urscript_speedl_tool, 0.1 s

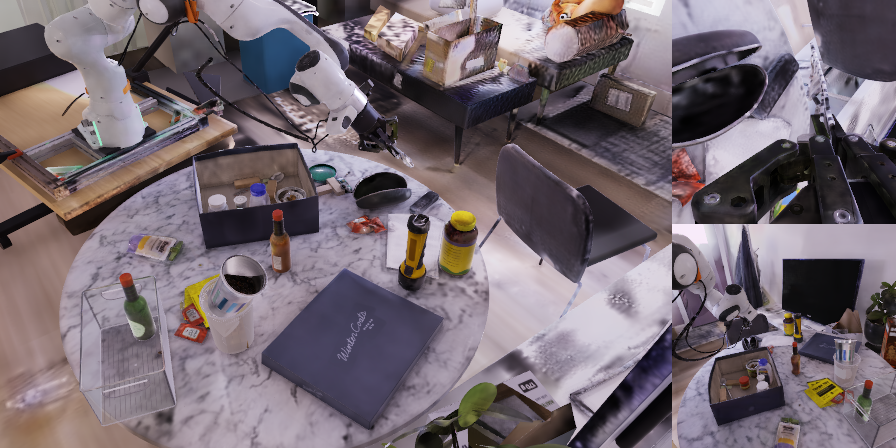R 160 794 1230, 65 76 4, 75 -66 3, 6. Camera 972, 0 65 76, 100 0 0

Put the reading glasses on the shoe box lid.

speedl(in_tool([0.000, -0.006, 0.007, 0.00, 0.00, 0.00]), a=5)
rq_move(254)
